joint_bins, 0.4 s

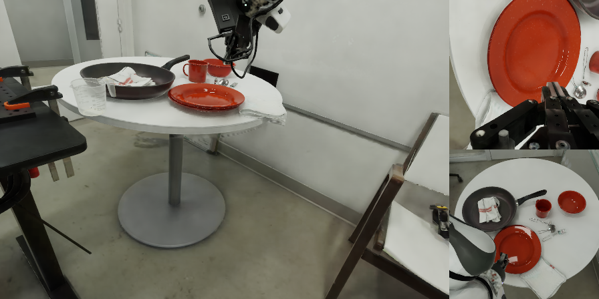R joints -38 42 1 -90 38 118 -34, 600 -299 171, 23 52 -82, 35 75 57, 0. Camera 26 -760 307, 69 51 -51, 65 -75 13

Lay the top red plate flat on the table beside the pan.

115 163 127 181 115 99 114 154
